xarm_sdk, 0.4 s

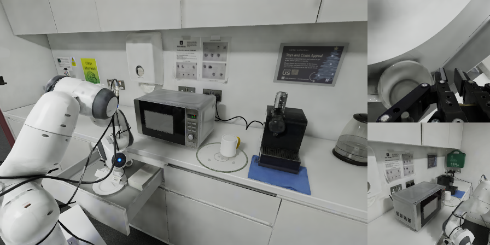R 413 445 -128, 17 81 -56, -66 52 55, 18. Camera 38 -539 580, 67 61 -42, 67 -74 -1
arm.set_servo_cartesian([412.7, 444.8, -128.3, 135.7, 38.5, -159.4])
arm.set_gripper_position(170)

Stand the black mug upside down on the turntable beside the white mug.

arm.set_servo_cartesian([418.8, 427.6, -123.6, 135.0, 38.3, -166.6])
arm.set_gripper_position(284)
